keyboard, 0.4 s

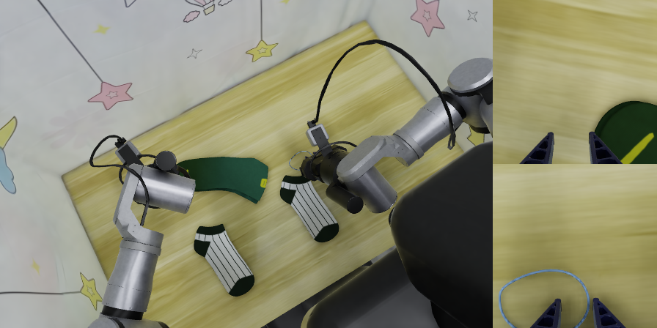R 175 980 287, -26 83 49, 89 1 46, 24. L -228 928 209, -27 91 30, 75 0 66, 27. Camera 1002, 0 97 26, 100 0 0

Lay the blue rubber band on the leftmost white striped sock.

R> d3 f10 w2 x1
